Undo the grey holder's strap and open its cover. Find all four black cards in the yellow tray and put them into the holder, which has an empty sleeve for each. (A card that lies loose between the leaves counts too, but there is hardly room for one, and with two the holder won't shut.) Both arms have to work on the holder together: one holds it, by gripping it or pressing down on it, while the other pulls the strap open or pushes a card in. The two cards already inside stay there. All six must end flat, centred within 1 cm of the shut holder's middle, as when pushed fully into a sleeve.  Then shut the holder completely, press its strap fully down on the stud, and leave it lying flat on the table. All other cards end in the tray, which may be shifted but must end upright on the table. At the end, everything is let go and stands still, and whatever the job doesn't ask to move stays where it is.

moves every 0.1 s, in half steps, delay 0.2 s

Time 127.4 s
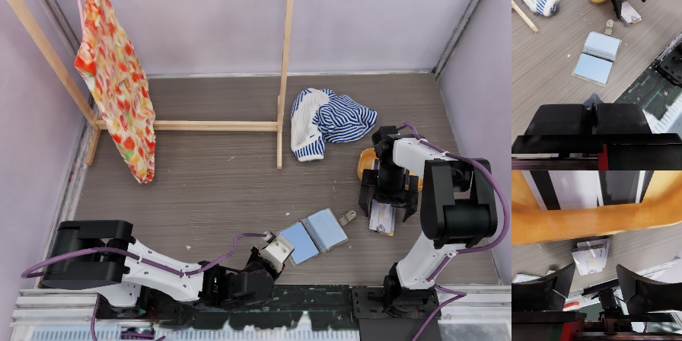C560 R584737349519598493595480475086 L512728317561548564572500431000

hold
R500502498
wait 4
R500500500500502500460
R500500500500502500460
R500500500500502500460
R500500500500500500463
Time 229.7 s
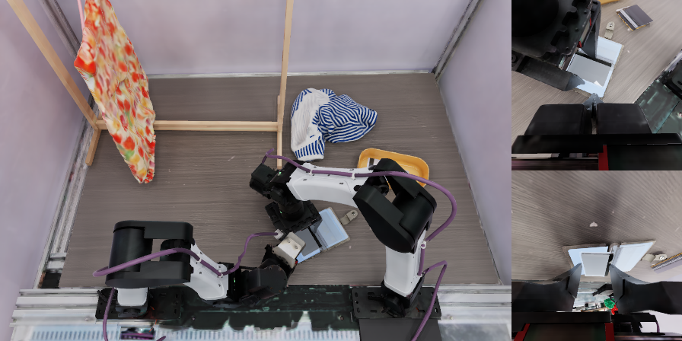C560 R527738336514599505588485545058 L522737323562542566574496433000

R496502500 L482526494497504514500
R496502500 L482526494497504514500
L482526494497504514500
L482526494497504514500
L482526494497504514500
L482526494497504514500
R492500497 L484526494497504514500
R486500495 L482526494497504514500
R482500494 L482526494497504514500
R479500492 L482526494497504514500
R479500492492502515500 L482526494497504514500
R479502492487502529500 L482526494497504514500
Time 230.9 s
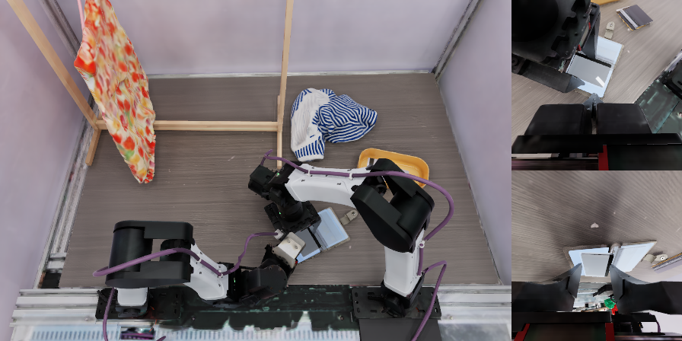C560 R527739336515599506588484545058 L522737323562542566574496433000

R479502492487502529500 L484526494497504514500
R477502490487500527500 L482526494497504514500
R485474492499500510509 L484526494497504514500
R490448495507500495509 L482526494497504514500
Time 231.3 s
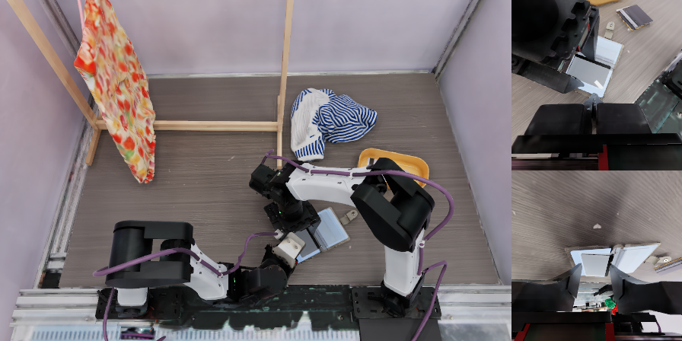C560 R526739336511599503589488545057 L522737323562542566574496433000

R520444498506510497507 L482526494497504514500
R551448497502520500500 L484526494497504514500
R588460487494528503500 L482526494497504514500
R612472481490534503500 L482526494497504514500
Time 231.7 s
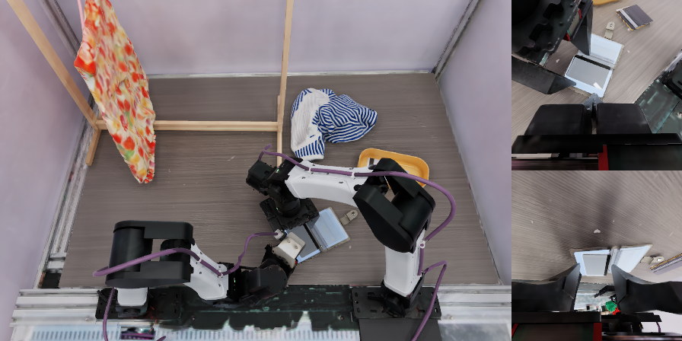C560 R524736339511599509589486543066 L522737323562542566574496433000

R615482477487536505500 L482526494497504514500
R609488475487532507500 L484526494497504514500
R575492471487522507500 L482526494497504514500
R569492471487520509500 L484526494497504514500
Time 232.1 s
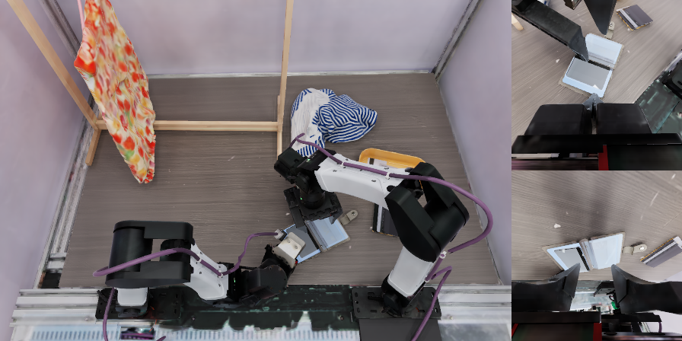C560 R539732342511599509596487526066 L522737323562542566574496433000

R569494471487518511500 L482526494497504514500
R585496470487522513500 L482526494497504514500
R565494472488518515500 L482526494497504514500
R557494474488516517500 L482526494497504514500
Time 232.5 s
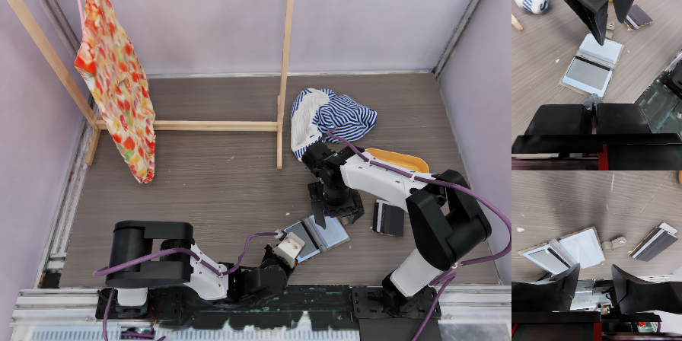C560 R552732343512599507598487512066 L522737323562542566574496433000

R557496474488516519500 L482526494497504514500
R571500473488520519500 L484526494497504514500
R553500471490516517500 L482526494497504514500
R547498475492514519500 L482526494497504514500
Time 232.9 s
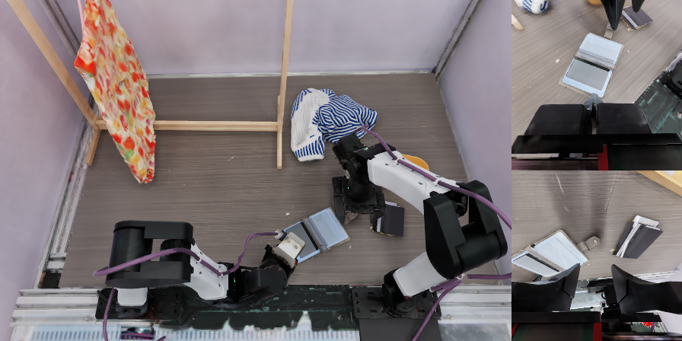C560 R565731344511599506599489499066 L522737323562542566574496433000

R541498476492512521500 L482526494497504514500
R548498479492516521500 L484526494497504514500
R544498478494514519500 L482526494497504514500
R516498478494506519500 L484526494497504514500
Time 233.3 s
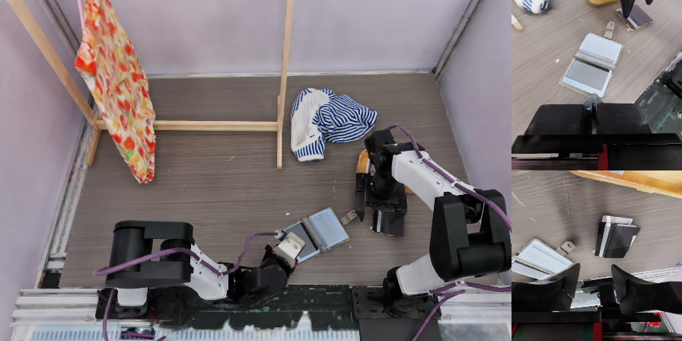C560 R578730344509600503598492483066 L522737323562542566574496433000

R504504478496502520500 L482526494497504514500
R498508480496502520500 L484526494497504514500
R500512482496502520500 L484526494497504514500
R496514481496502520500 L482526494497504514500
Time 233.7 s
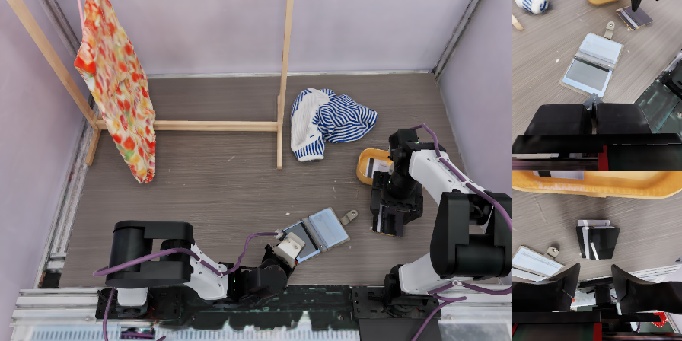C560 R584730344508600503597493479066 L522737323562542566574496433000

R492516479496502520500 L484526494497504514500
R490518479494502519500 L482526494497504514500
R490518477494502518500 L484526494497504514500
R490518479494502518500 L482526494497504514500
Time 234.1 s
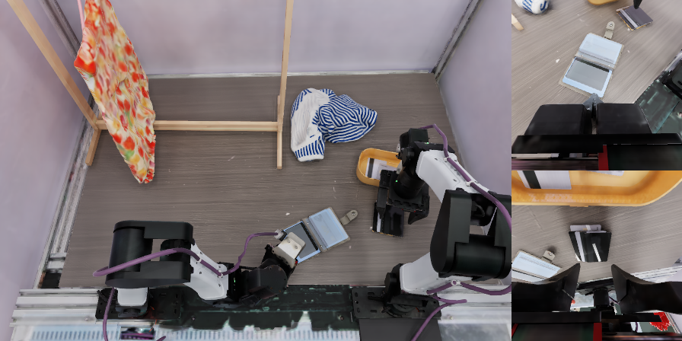C560 R588731345507600504597494475066 L522737323562542566574496433000

R484516478494500518500 L482526494497502514500
R480514478494498518500 L482526494497504514500
R474512475494498518500 L484526494497504514500
R474510475494498518500 L482526494497504514500
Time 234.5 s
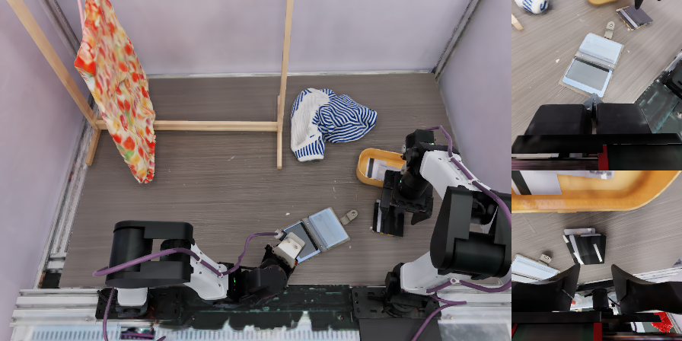C560 R590732345507600504596495473066 L522738323562542566574496433000

R474510475492498517500 L482526494497504514500
R474508475494498518500 L482526494497504514500
R476506477494498516500 L482526494497504514500
R480504482495500514500 L482526494497504514500
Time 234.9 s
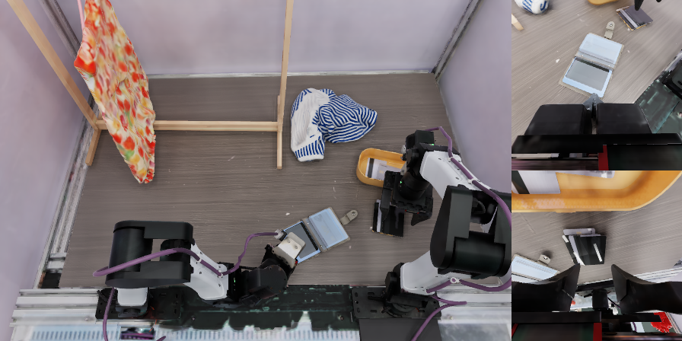C560 R590732345506600504596495474066 L522737323562542566574496433000

R485498490497500510500 L484526494497504514500
R492496495 L482526494497504514500
R496496496 L482526494497504514500
L482526494497504514500
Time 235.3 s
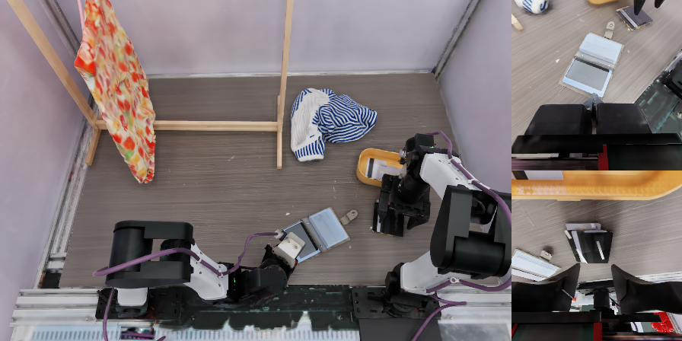C560 R587734343500600502597501474066 L522737323562542566574496433000

L484526494497504514500
L482526494497504514500
R504498502 L482526494497504514500
R504498502 L482526494497504514500
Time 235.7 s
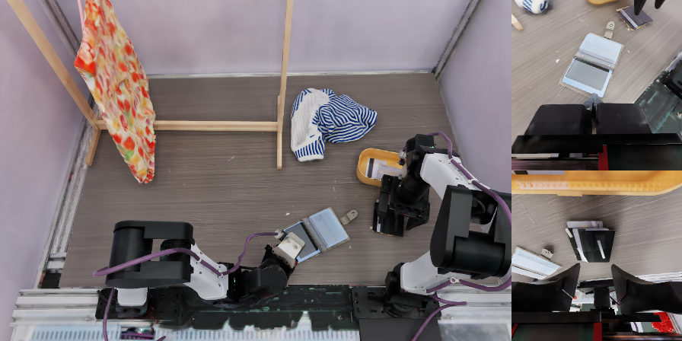C560 R587733342498600501597502474066 L522738323562542566574496433000

R504498504 L482526494497504514500
R502498504 L482526494497504514500
R502498504 L482526494497504514500
R502498504 L484526494497504514500
L482526494497504514500
R502508502 L484526494497504514500
R504514498502498500500 L482526494497504514500
R504520496 L482526494497504514500
R507524495500496502500 L484526494497504514500
R504524496 L484526494497504514500
R504526500 L482526494497504514500
R500530500 L482526494497504514500
